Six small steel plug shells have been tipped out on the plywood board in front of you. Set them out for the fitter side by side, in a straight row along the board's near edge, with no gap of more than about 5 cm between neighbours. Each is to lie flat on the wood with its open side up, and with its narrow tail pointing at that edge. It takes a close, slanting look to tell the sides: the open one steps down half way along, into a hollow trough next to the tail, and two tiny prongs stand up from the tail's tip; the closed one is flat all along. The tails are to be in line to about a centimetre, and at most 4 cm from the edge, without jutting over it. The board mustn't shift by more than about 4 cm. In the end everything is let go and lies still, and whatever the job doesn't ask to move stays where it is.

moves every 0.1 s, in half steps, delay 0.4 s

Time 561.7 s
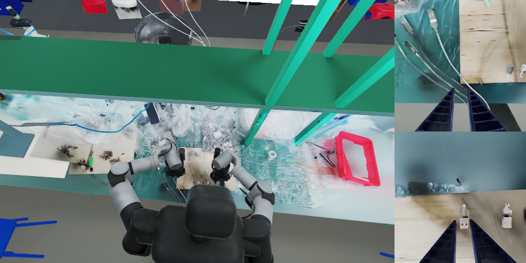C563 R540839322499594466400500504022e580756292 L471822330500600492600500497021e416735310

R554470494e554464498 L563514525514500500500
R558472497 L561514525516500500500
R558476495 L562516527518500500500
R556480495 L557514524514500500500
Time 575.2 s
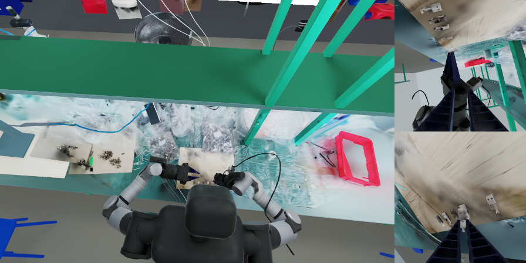C563 R532828324460587528573549453011e606758260 L508806329587549501509482598021e408763276

R495520493509478471491 L499512494
R493518495509478471491 L499512494
R497518494507478471491 L500510496
R498516496505478471491 L500508496
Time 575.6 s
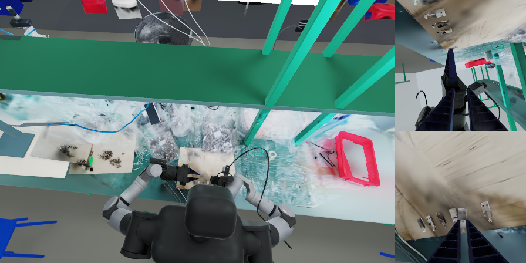C563 R532833323475592531588535468011e602761265 L508809328587549501509482598021e409764274

R500510498502486482491 L500504496
R498506498502486482491 L500504496
R502506498503482473491e462510521
R496508498502486484491e471510511
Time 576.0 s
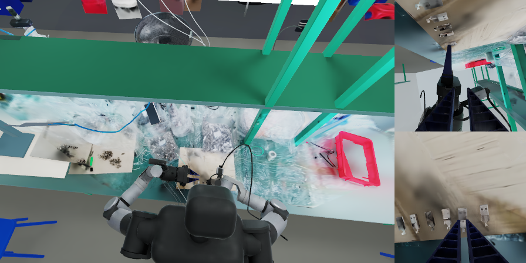C563 R531837322490594533597516484011e595763271 L508810327587549501509482598021e409764274

R498512498
R500512500
R500514496
R498508496
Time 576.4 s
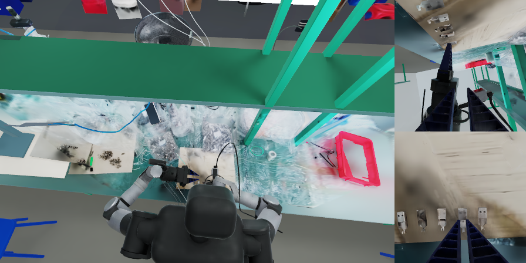C563 R531838322501594535600501496011e590764276 L508811327587549501509482598021e409765274

R500504496
hold
hold
R500502498498500500514
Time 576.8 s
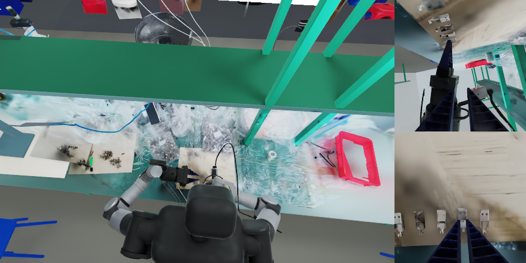C563 R531840322501594535600500497011e589765276 L508811326587549501509482598021e409765273

R500502498498500500513
R498500500500502500510
hold
hold
hold
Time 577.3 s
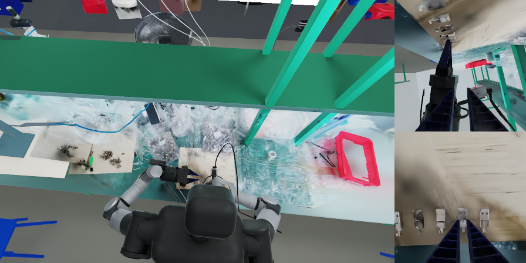C563 R532840322501594534600500497017e589765275 L508811326587549501509482598021e409765273

R502490500
R502478500
R490446499
R480420498
R459414497
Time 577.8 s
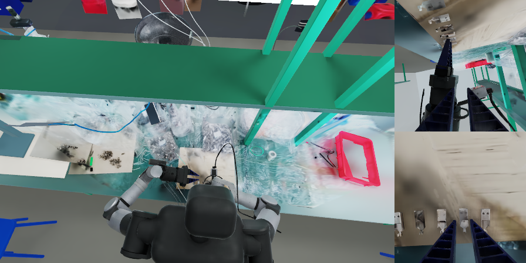C563 R531840322501594534600500496022e588765276 L508811326587549501509482598021e409765273

R449422494
R465456496
R488484501e496490517
Re505490509
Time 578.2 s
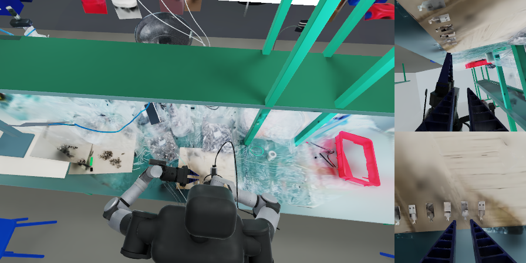C563 R529829321502594534600499495022e587764279 L508811326587549501509482598021e409765273

hold
hold
hold
hold
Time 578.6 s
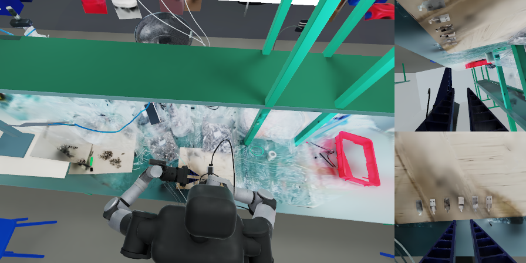C563 R524822320502594534600500496022e583763283 L508811326587549501509482598021e409765273

hold
hold
hold
hold
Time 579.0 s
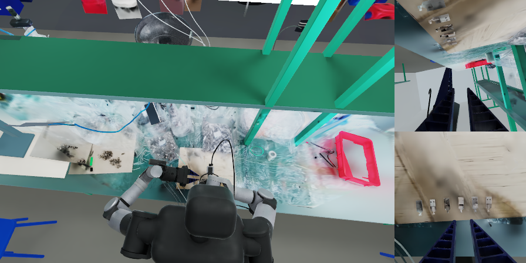C563 R524821320502594534600500496022e583762283 L508811326587549501509482598021e409765273

hold
hold
hold
hold
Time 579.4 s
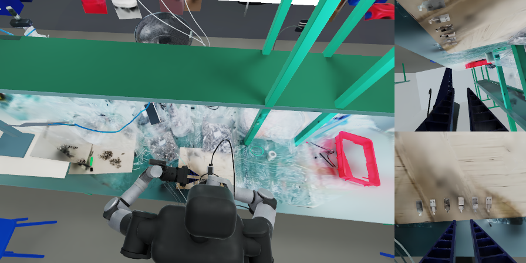C563 R524821320502594534600500496022e583762283 L508811326587549501509482598021e409765273

hold
hold
hold
hold
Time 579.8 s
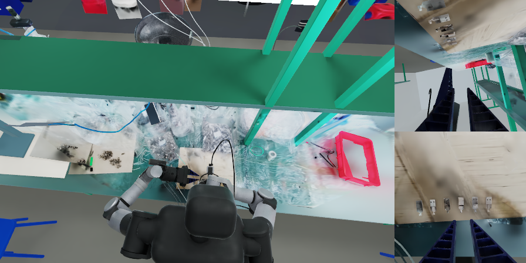C563 R524821320502594534600500496022e583762283 L508811326587549501509482598021e409765273

done
